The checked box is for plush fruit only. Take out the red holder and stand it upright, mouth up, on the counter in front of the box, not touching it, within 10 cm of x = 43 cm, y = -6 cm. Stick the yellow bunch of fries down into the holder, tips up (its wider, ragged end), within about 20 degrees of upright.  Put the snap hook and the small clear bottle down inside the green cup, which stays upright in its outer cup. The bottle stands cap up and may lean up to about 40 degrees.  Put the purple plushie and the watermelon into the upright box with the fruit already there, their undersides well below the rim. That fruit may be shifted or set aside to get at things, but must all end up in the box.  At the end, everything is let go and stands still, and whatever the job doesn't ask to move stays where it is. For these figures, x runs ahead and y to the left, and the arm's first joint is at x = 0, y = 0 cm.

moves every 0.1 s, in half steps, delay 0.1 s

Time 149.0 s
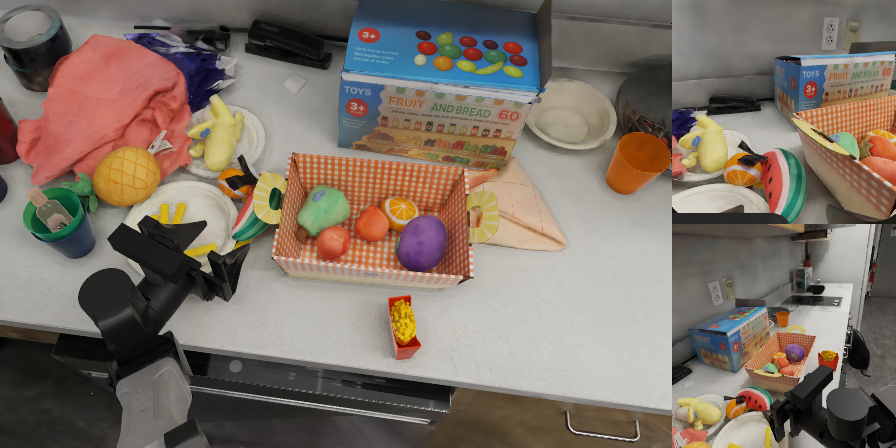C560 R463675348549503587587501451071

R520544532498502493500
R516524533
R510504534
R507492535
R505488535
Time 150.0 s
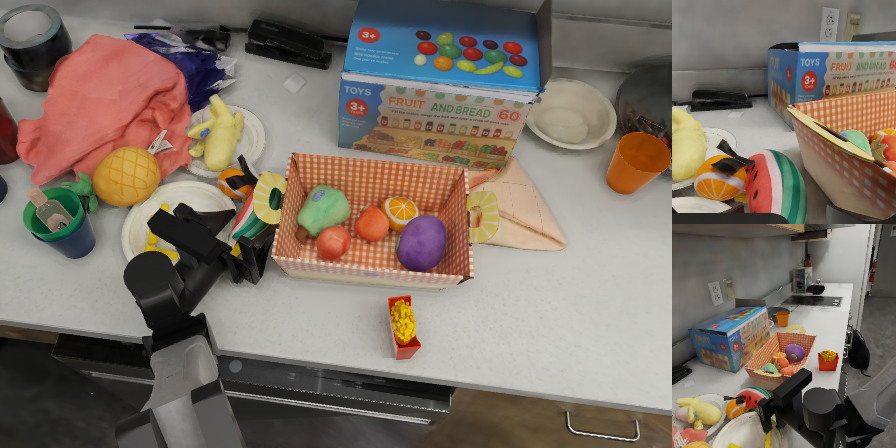C560 R471683357550502586586498450071

R503500519
R502500517
R500500516
R497500512
R496500509
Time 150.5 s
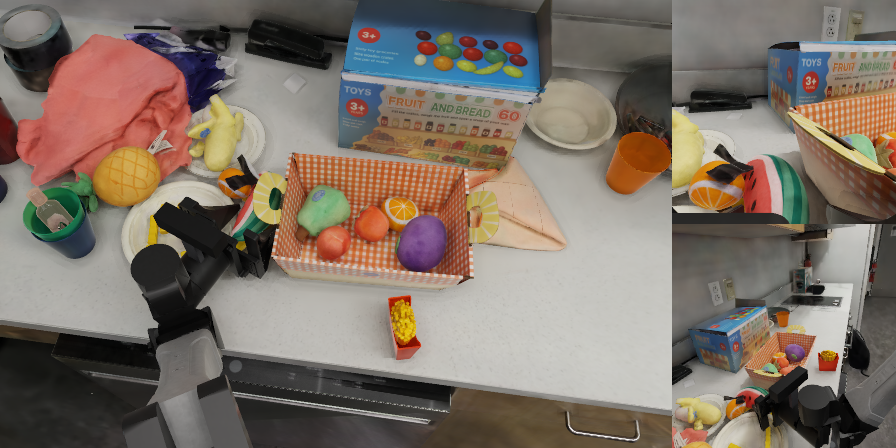C560 R472683360550502587587498450071

R496500507
R496500507
R496500507
R498500506
hold
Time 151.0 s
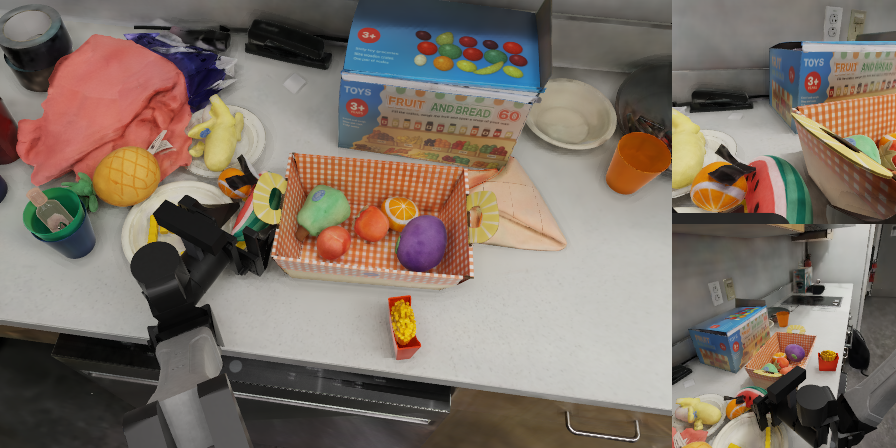C560 R471683361550502587587498450071

hold
hold
hold
R500500500501500498460
R500500500501500498460
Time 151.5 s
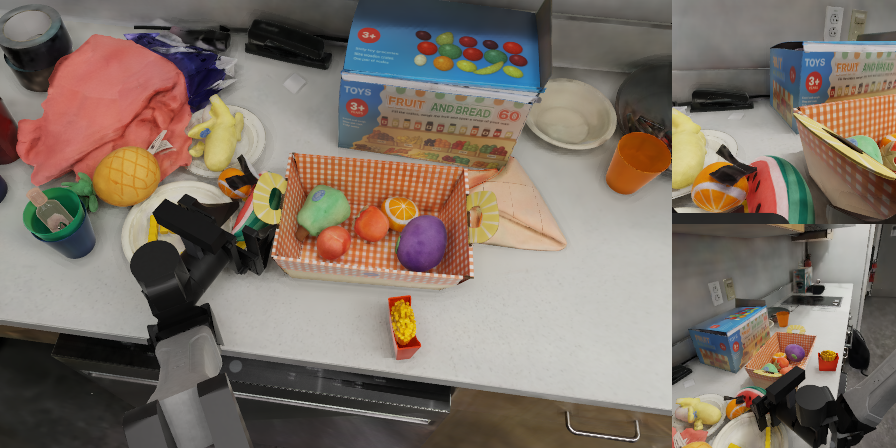C560 R471683361550502587587498450064

R500498500500500500463
R500496500502502501479
R500496500502502501480
R500498500502500501480
R501496498
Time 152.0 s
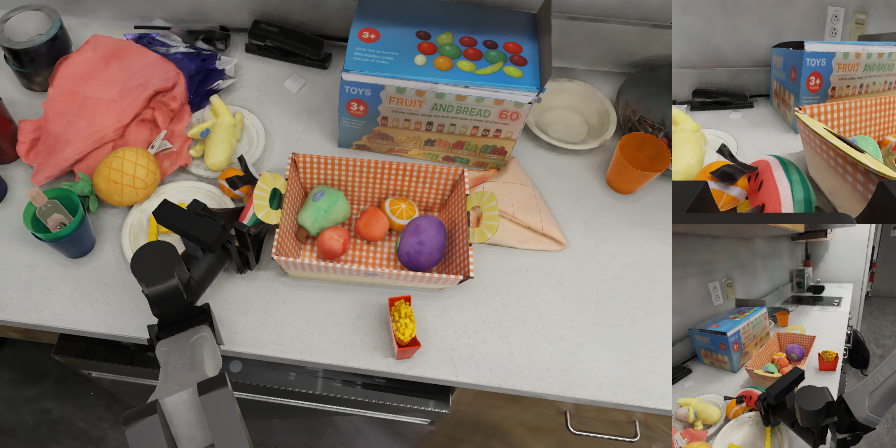C560 R471683361550502587587497450040

R501494496
R504490491
R507486487
R509478482
R512472476
R503460472
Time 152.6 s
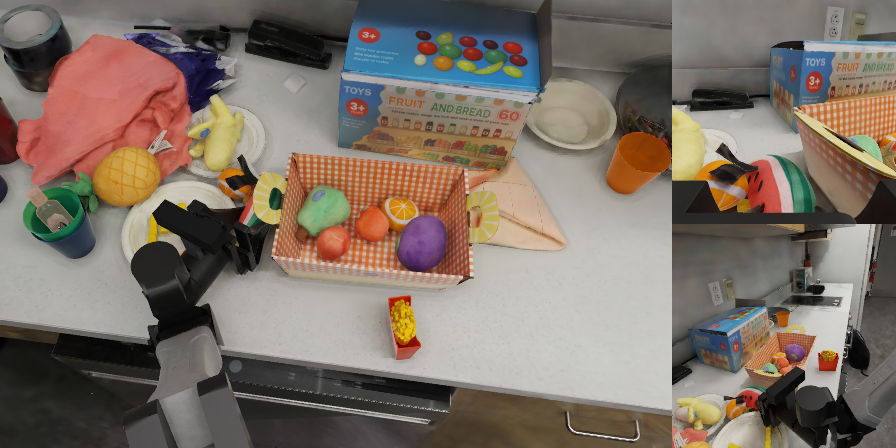C560 R472683361550502587587497450040

R496452468
R488444466
R483436462
R473432460
R466430458
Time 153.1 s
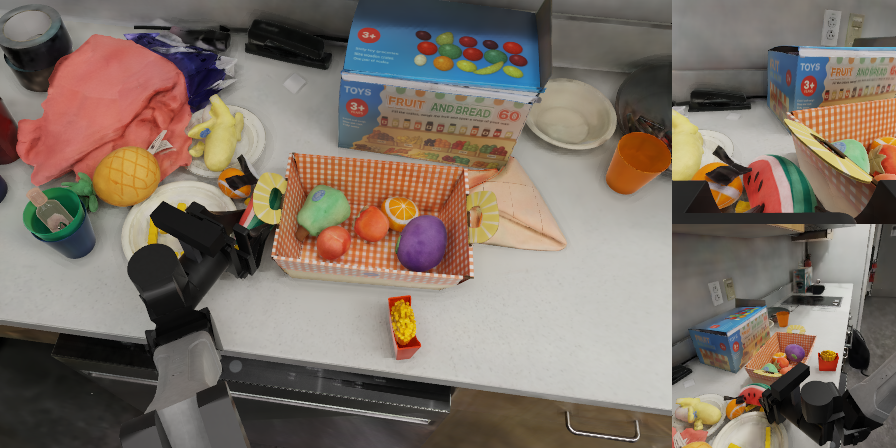C560 R471680358550503587587496450040

R459430460
R454430461
R449420464
R446406469507500504490
R451374475511500507490
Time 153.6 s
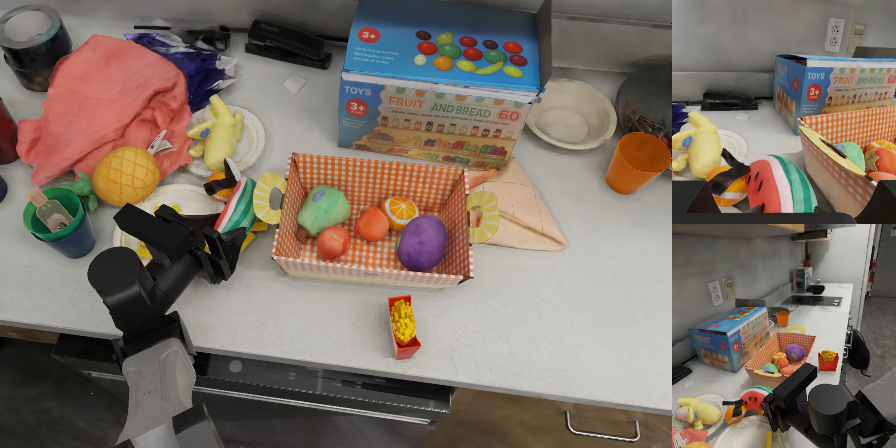C560 R463674353549504587587492451040

R454350478513500507490
R468326481516502510490
R480356482518502511490
R488356482516502510490
R517368484508502508490
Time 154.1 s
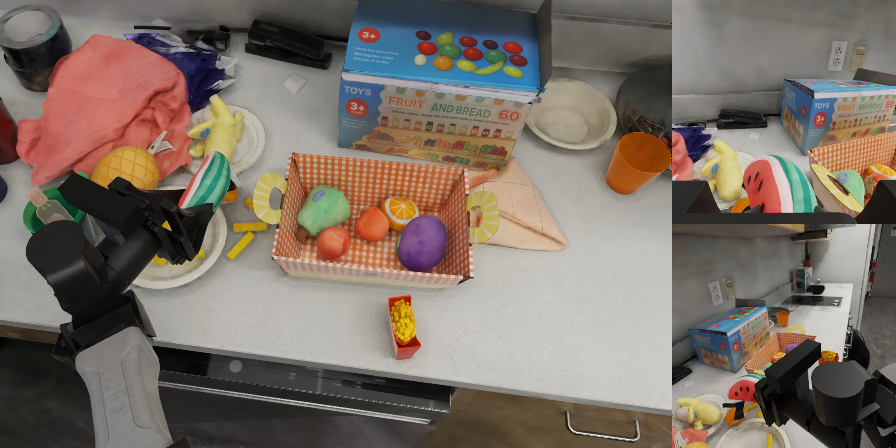C560 R456654352549504587587493451040

R537362487508500508490
R561372489513498512490
R581388492515496514490
R583414493510494511490
R579446490504492509490
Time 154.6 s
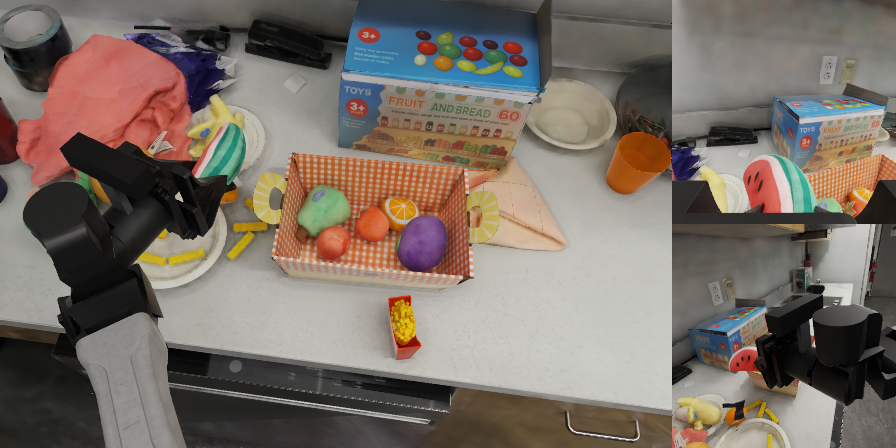C560 R466640352550505586586493450040

R572472484500488508490
R573488482498486508490
R577496481500486508490
R578496479502486509490
R572494479504486509490
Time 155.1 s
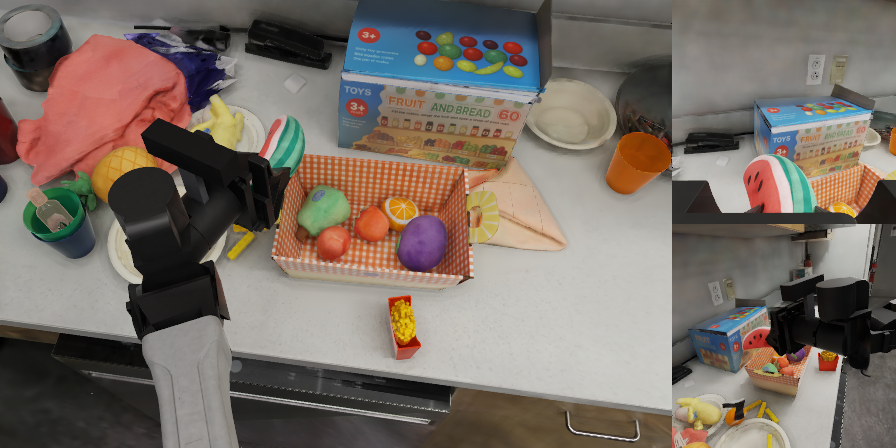C560 R485639352548508587588495452040

R567496480508484508490
R566498478512482509490
R566504476511482507490
R563512473509482506490
R560514470507482506490
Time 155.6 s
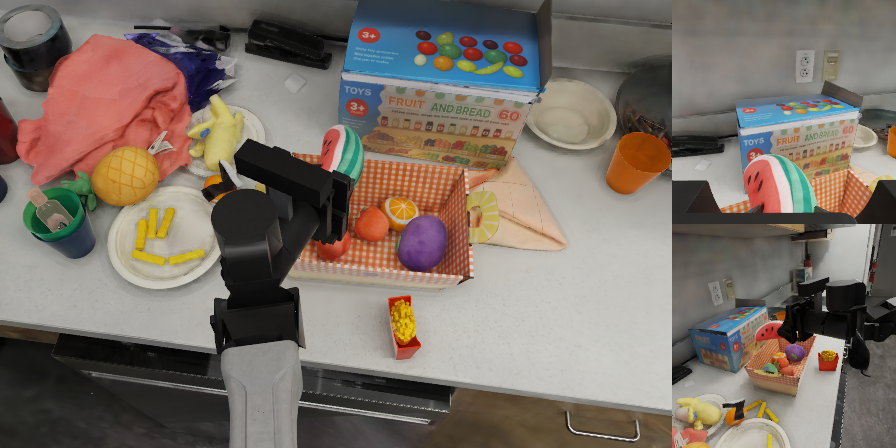C560 R503642350544507590590500456040

R545512469505484503490
R531522475503484505490
R520532480499486504490
R504548486493488504490
R496556493491492504490
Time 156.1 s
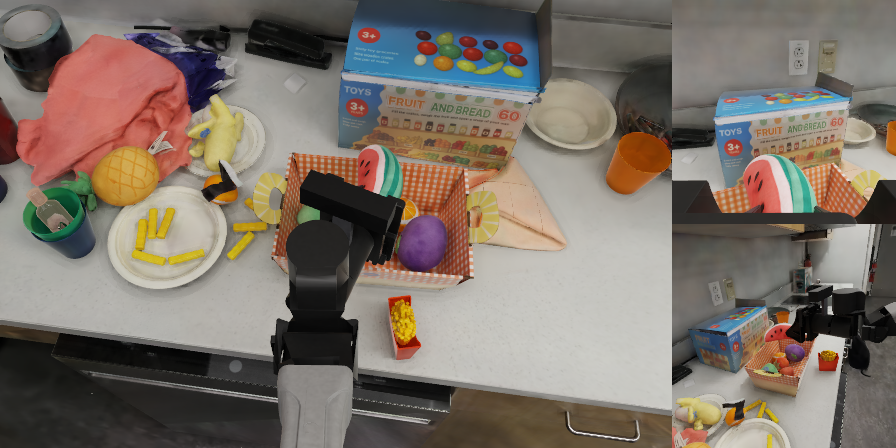C560 R515650348539508592592501461040

R488550497491494504490
R492562498487496503490
R492566498487496503490
R493562496487496503490
R493554494489498503490
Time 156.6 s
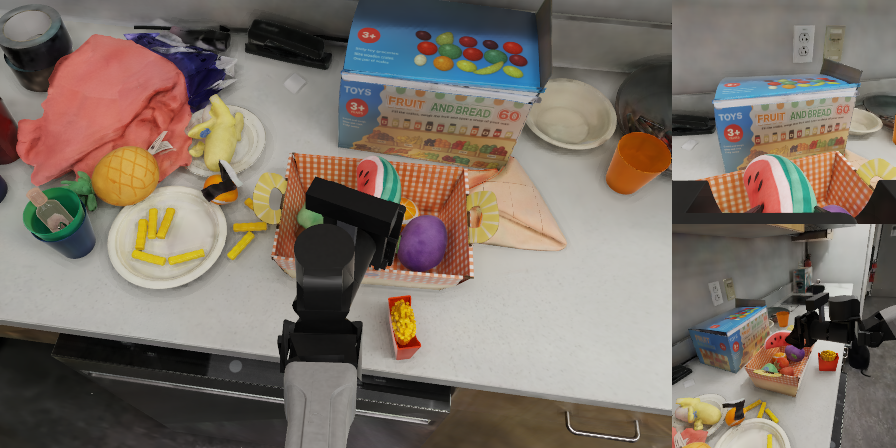C560 R515657349536511592593500463040

R494546492491498504490
R494542490491498504490
R494542490491498504490
R496544491491498504490
R497540489491498502490
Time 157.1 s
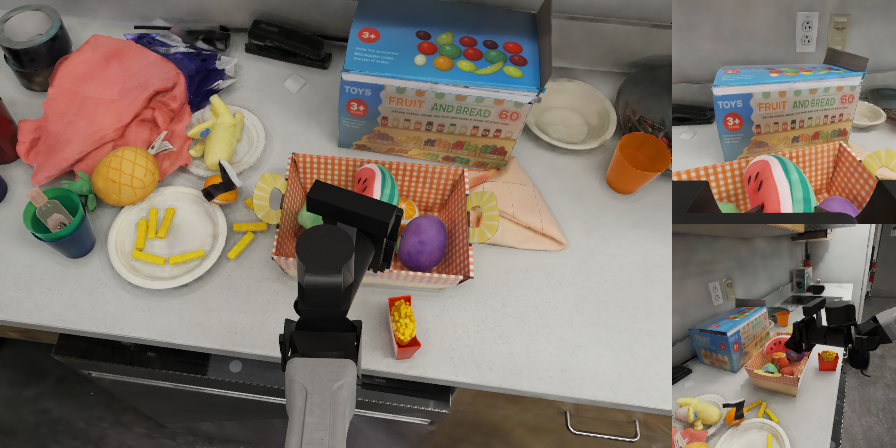C560 R514661350536514592593499464040

R497540489491500502490
R497538489491500502490
R497534489493500502490
R497530489493500502490
R497524487495500503490
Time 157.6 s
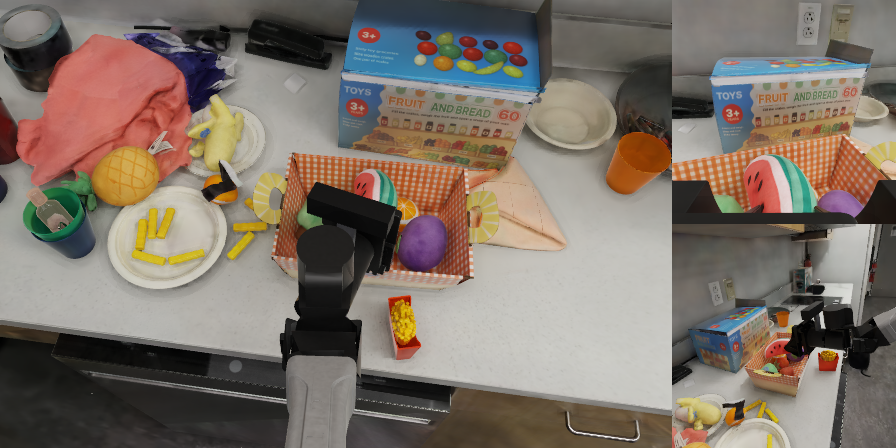C560 R514664350536516592593498464040

R497524487
R495524486495500503490
R497524487495500503490
R496518491
R497506495
R497500497
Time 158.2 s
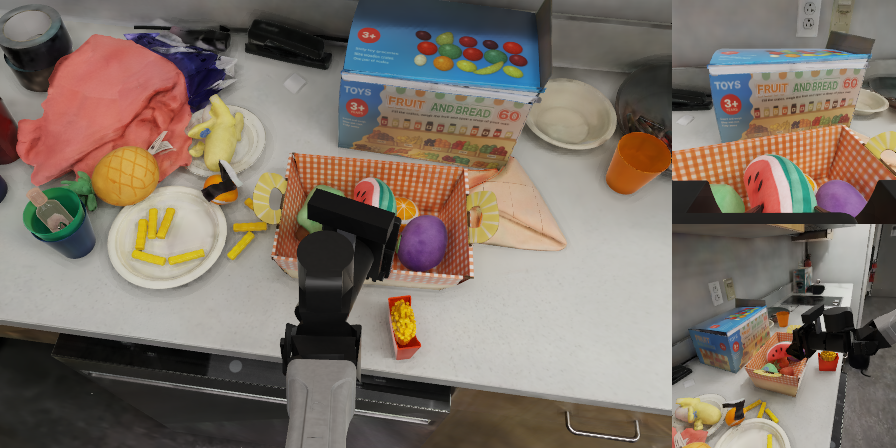C560 R514667349536519592593498464040

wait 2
R498496499
R498494499
R498494499
R498496499
R500496500
R500496500
R500496500
R500496500500500500524
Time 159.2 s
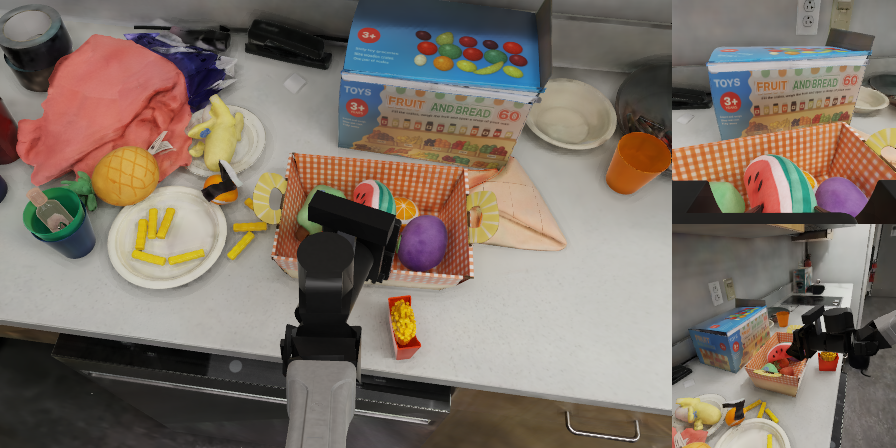C560 R514667348536519591593498464039

R500496500500500500524
R500494500500500500519
R500494500
R500494500
R500494500
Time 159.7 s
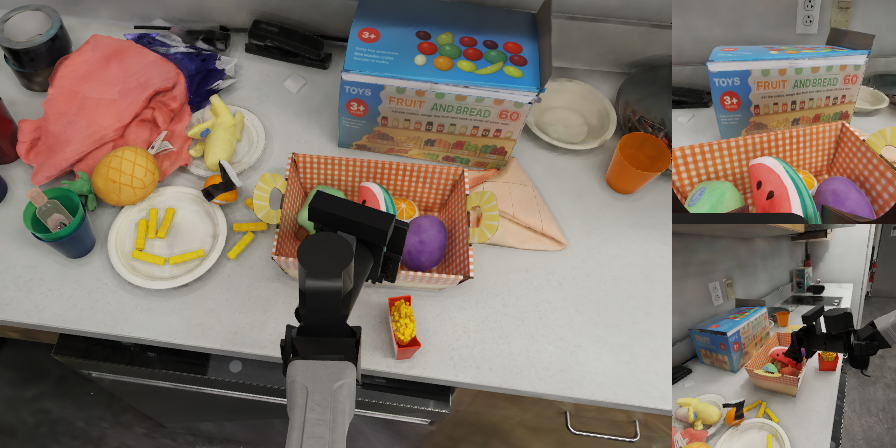C560 R514668348536520591593498464063

R500488500502500499500
R500482500504500499500
R501464498508500500500
R501448496513500499500
R501418490519500499500
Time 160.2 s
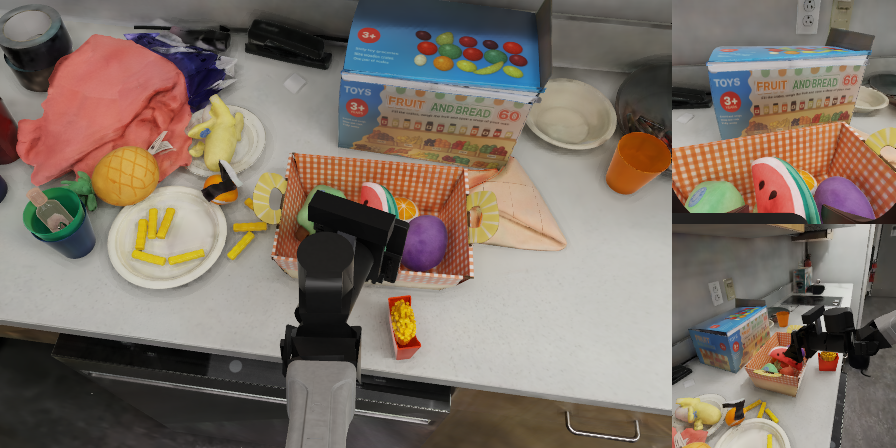C560 R514666348536519591593499464063

R500402485521500499500
R499392481523500500500
R499392479523500498500
R501418482519500499500
R500440485515500500500
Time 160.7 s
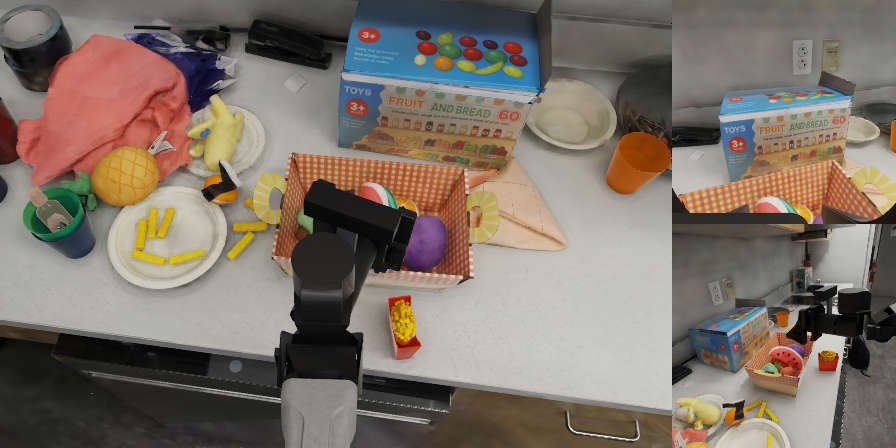C560 R514647345536506593593503464063

R500468494508500500500
R501486498
R500492500
R500492500
R500492500
R500492500
R500492500
R500494500
R500494500
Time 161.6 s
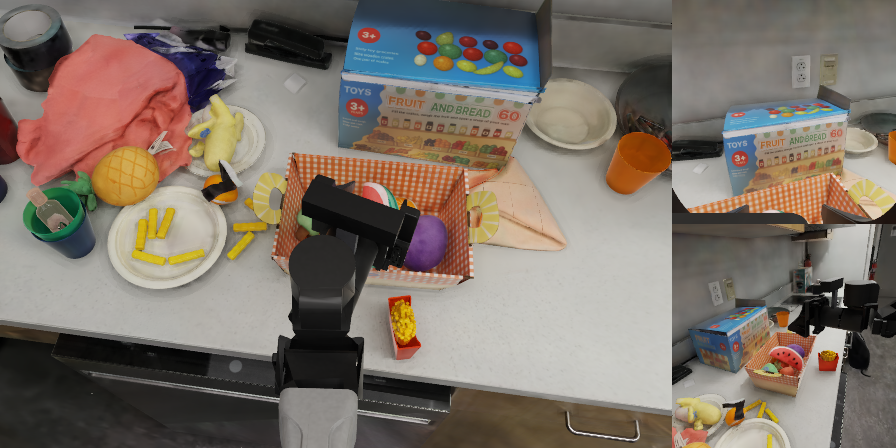C560 R514643344536502593593505464063

R500496500
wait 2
R482500504497496503500
R465502507494494507500
R441504513490492514500
R416496519491490520500
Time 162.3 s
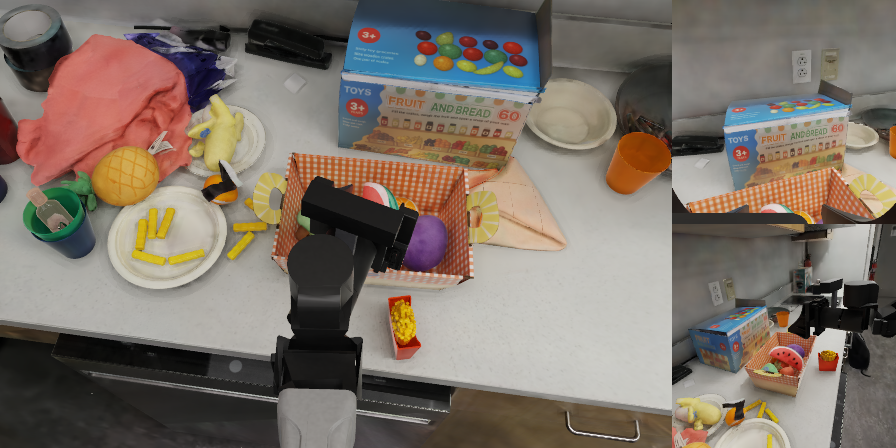C560 R511645343534508594594505466063

R422486523494492521500
R425492518492494521500
R426504514486496521500
R416514513484496523500
R440510515489500518500
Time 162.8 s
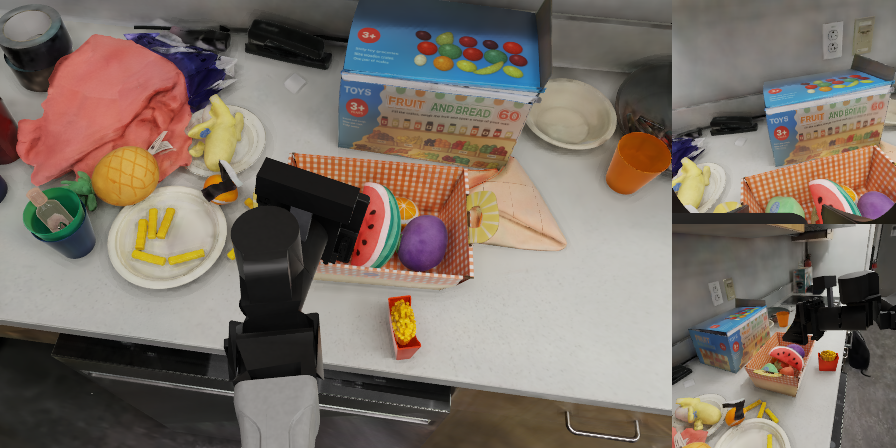C560 R495643344525519595595514472063

R441516511487500517460
R436526506481502516460
R418526503479500517460
R436520508486500513474
R439518503488502513500
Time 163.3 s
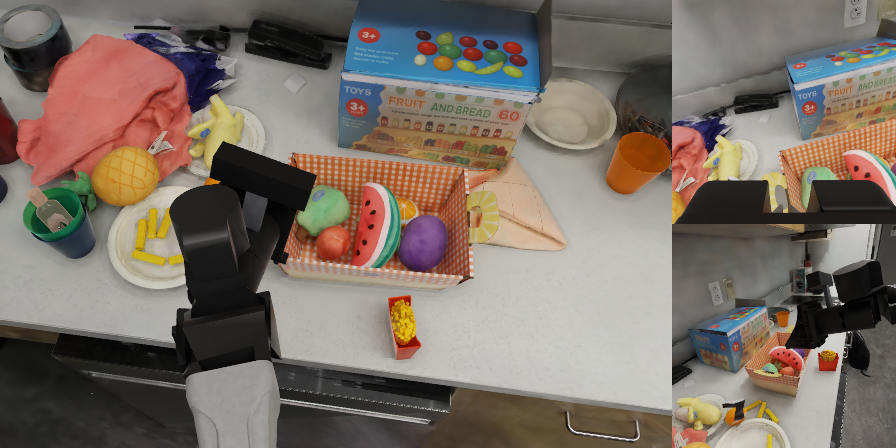C560 R480643342518531593594522474002

R437522496482504512500
R425524493480502513500
R411524499479502515500
R412526506480504513500
R425526511484504512500
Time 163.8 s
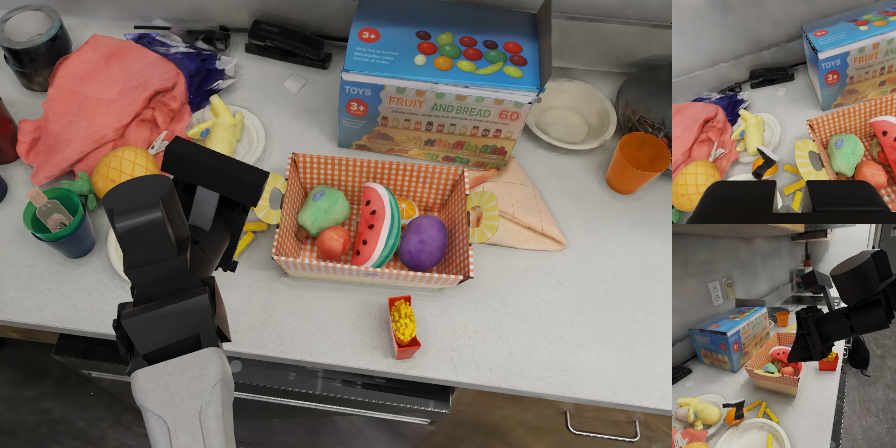C560 R466644338513544589593526473000

R425534518485506510500
R424542521483506508500
R427542524486506507500
R423550519484506506500
R423552517484506506500
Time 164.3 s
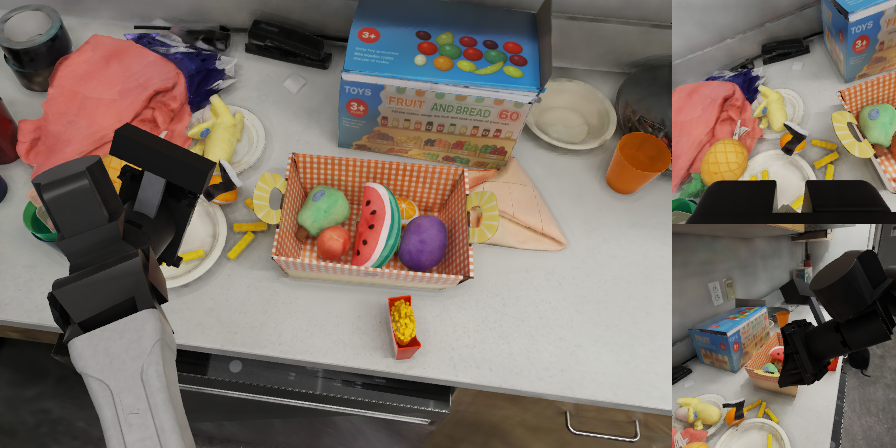C560 R450647339510554584591530470000

R428550516486506505500
R425556509487506503500
R425560503485506502500
R431558503487506501500
R430564498487506501500
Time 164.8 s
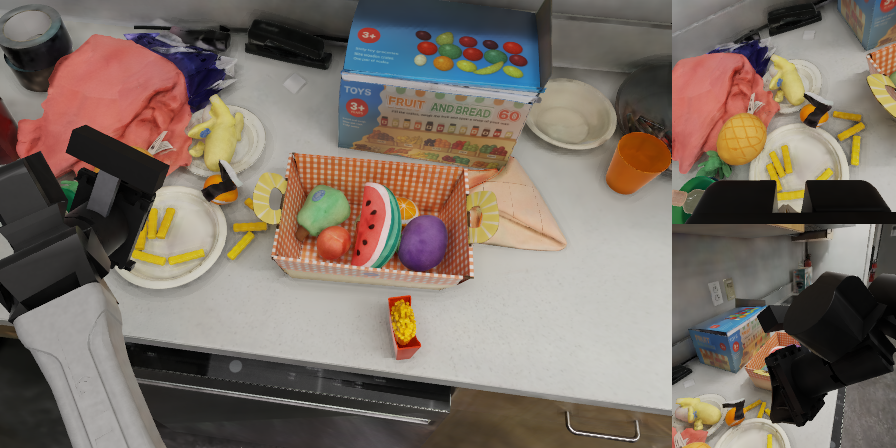C560 R435653339508562578589530467000

R432568492485506500500
R436568492486506498500
R442564491488506499500
R454560492490506497500
R464554495492506498500
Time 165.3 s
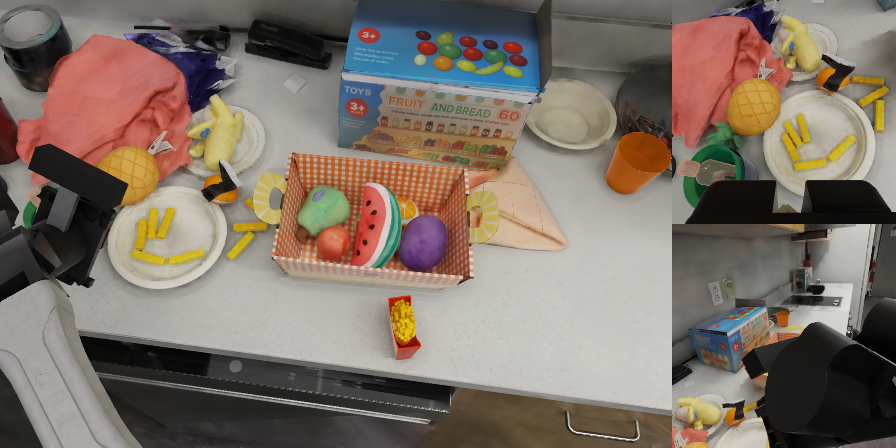C560 R423661335508568573588529463000

R472550497493506496500
R476548496493506494500
R480548499495504495500
R482548497495504495500
R485548496493504494500
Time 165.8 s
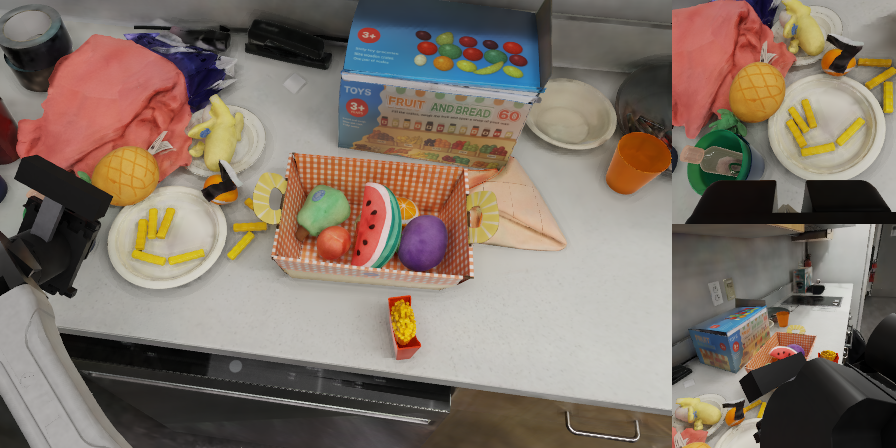C560 R418663333508570571587529461000

R485552496494502492500
R483552495494502492500
R486550496494502492500
R492548500494502492500
R495544503494502492500
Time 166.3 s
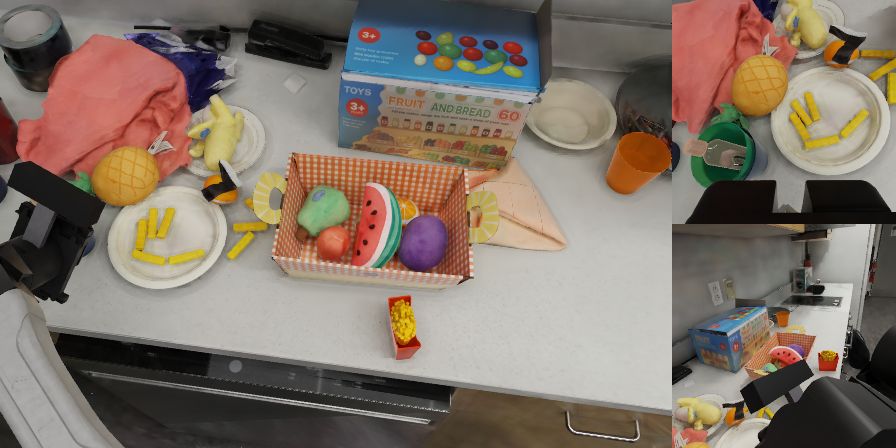C560 R416665332509571570587529460000

R497540503494502492500
R497538505496500493500
R497540503496500493500
R498536501496500493500
R500530500496500493500
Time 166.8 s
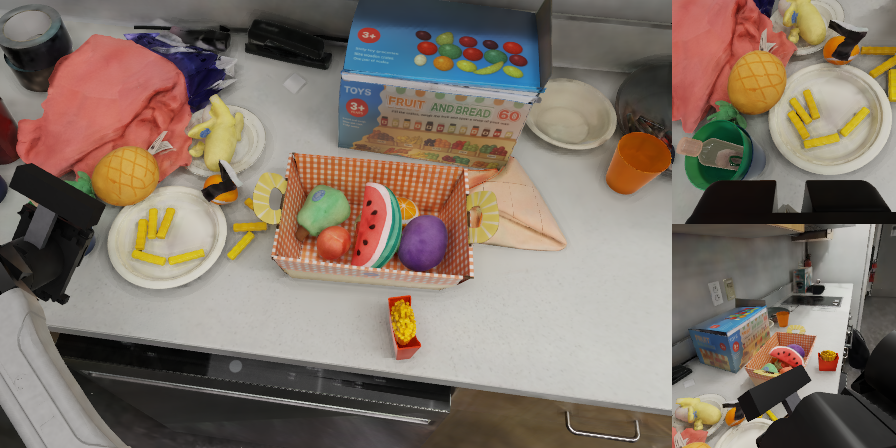C560 R415667333510571569587528459000

R501522498497500495500
R501508498
R501494498
R501484498
R500484500
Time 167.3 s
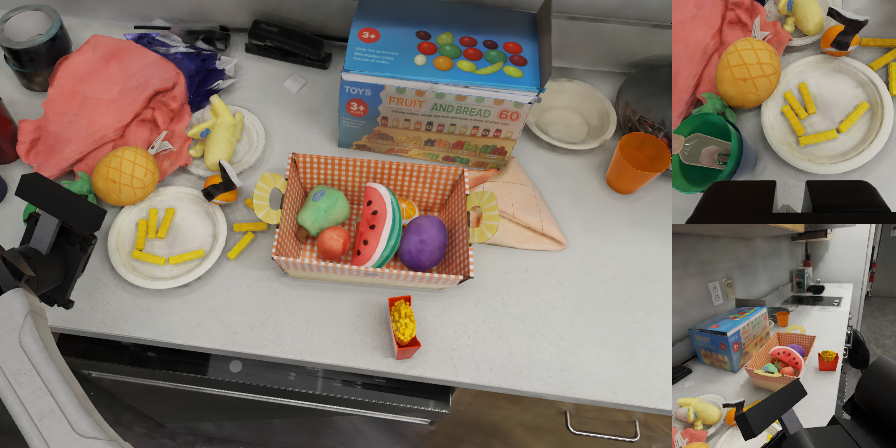C560 R415672332512573568588524458000

R500486500
R500486500
R500486500
R501486498
R501486498
R501488498
R501486498
R500488500
R500492500
hold
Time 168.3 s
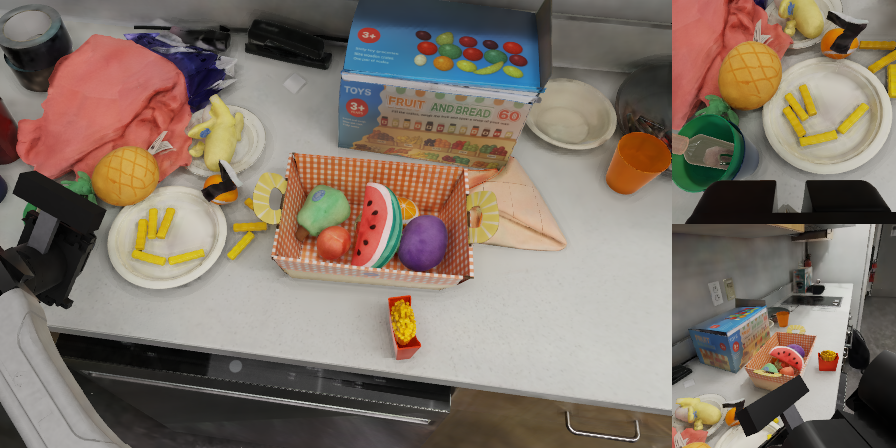C560 R415671332512572568587525458000

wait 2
R503504505
R508510510498502499500
R509526515
R507542520497500497500
R506570524493500494500
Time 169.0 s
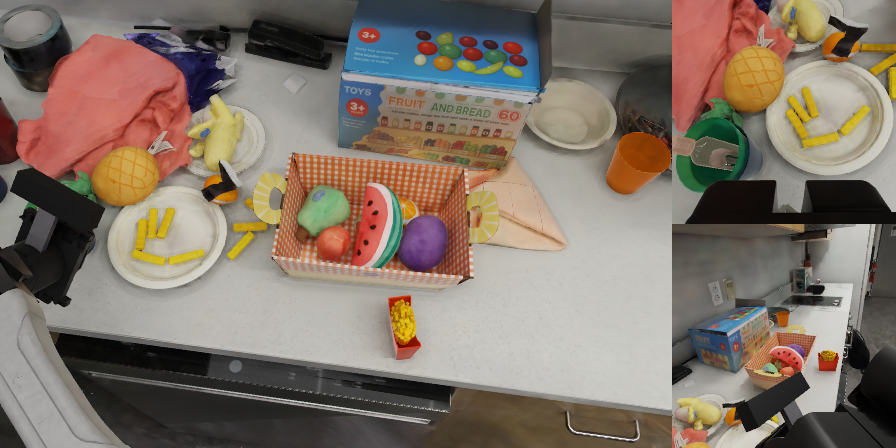C560 R415669333511571570587527459000

R513582522488500491500
R515586522487500493500
R514598524487500493500
R514604518486500490500
R517602506484500490500
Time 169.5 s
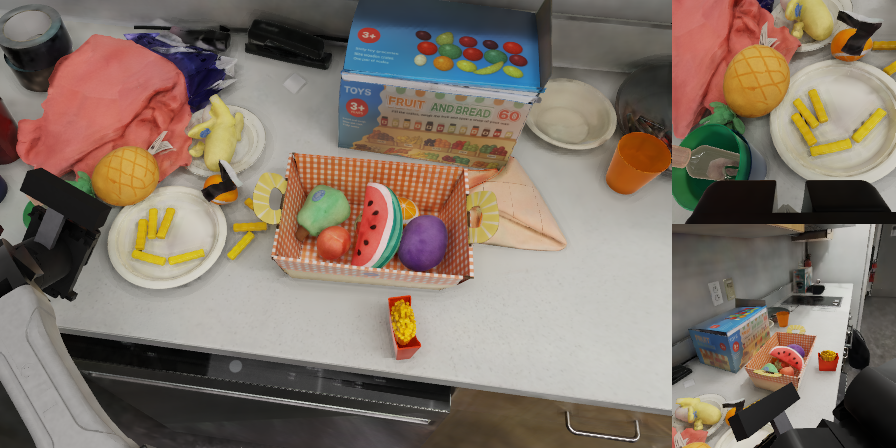C560 R414675337511570570587528459000

R516592508487498493500
R522588504487498493500
R526562505489500493500
R527528509493500496500
R525508515
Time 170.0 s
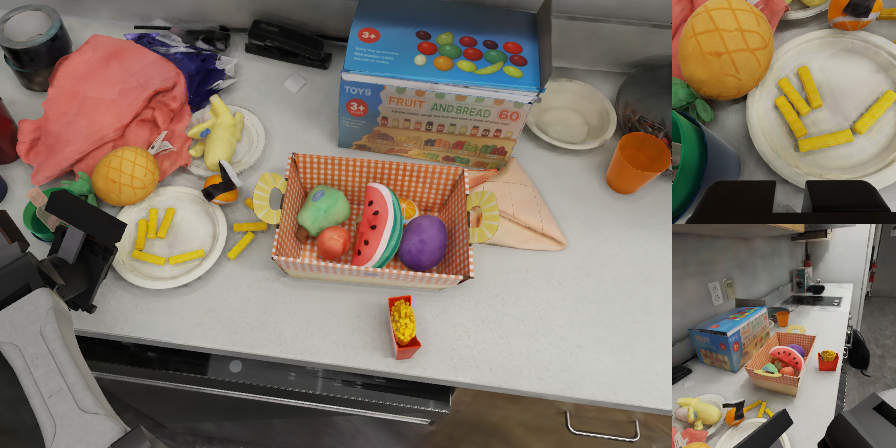C560 R416688337514573567588522458000

R525508517
R525508517
R525510515
R525510517
R525510515
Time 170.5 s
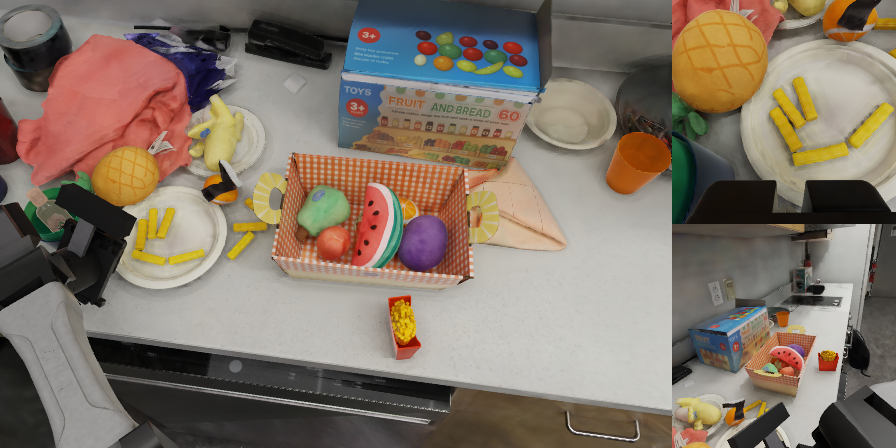C560 R418688340514573567588523457000

R526510513
R526510513
R524510512
R522510510
R519512507
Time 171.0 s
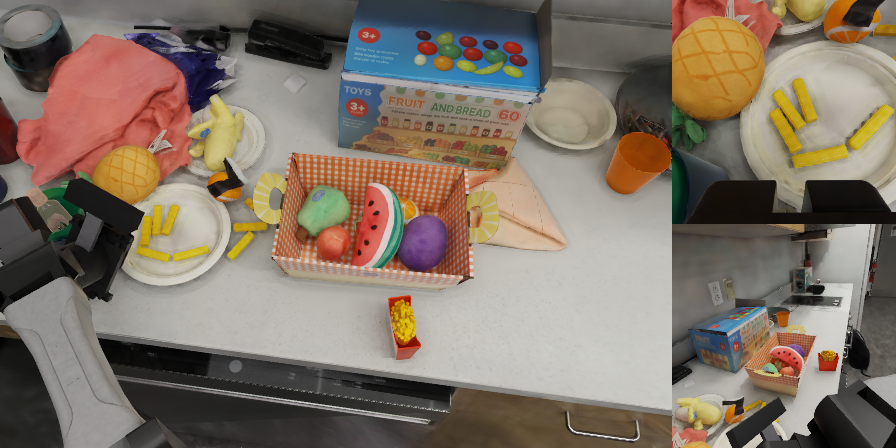C560 R420688341513573567588523458000

R517512506
R517510506
R517512506
R515510506
R512510503
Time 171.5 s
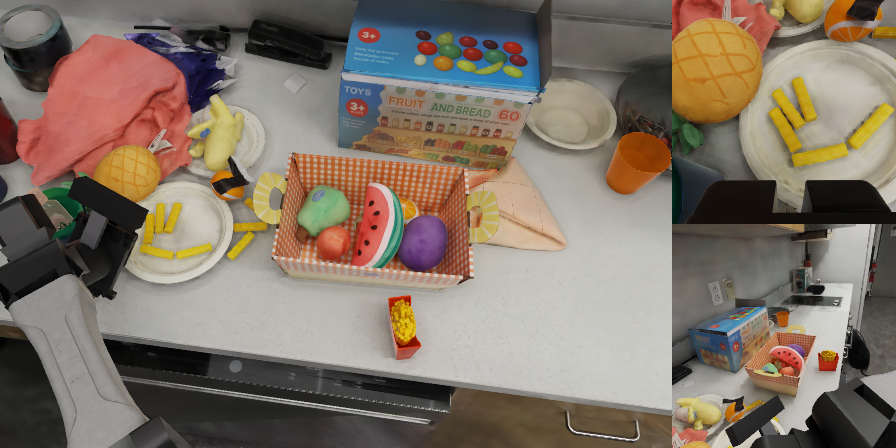C560 R422688342513573567588522458000

R504506499
R499506498
R495502497
R496500499
R496500499
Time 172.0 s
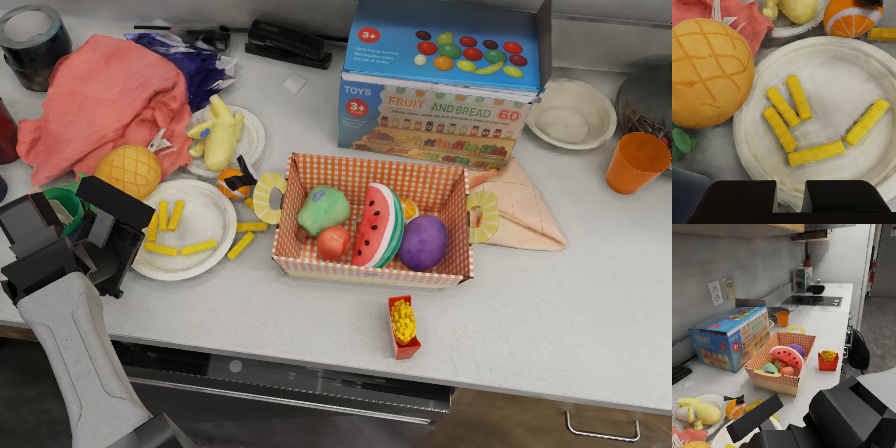C560 R423689342514574566588521457000

R496500499
R496500499
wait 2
R493498496
R487496493
R486488490
R485480488
R480460489
R482444489505500503500
R488430489507500504500
R498428485
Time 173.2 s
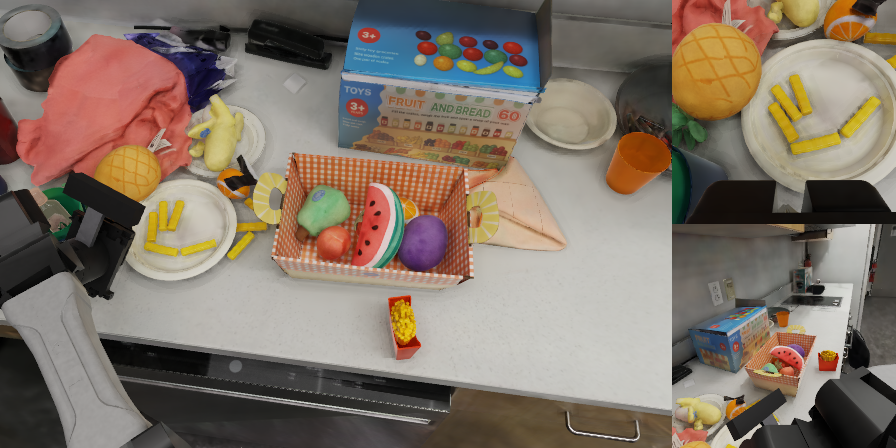C560 R422684339513575565589520458000

R513406481506496500500
R520382487513492499500
R534372474510484494500
R544356468513480491500
R551356464515474490500
